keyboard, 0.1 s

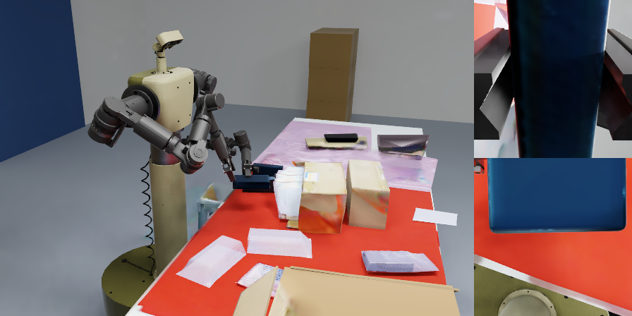R -15 726 1768, 36 93 7, 1 7 -100, 78. L 46 753 1785, 1 7 -100, 1 -100 -7, 34. Camera 896, 0 34 94, 100 0 0

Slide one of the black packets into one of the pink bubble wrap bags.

R> d4 f5 w1 L> x34
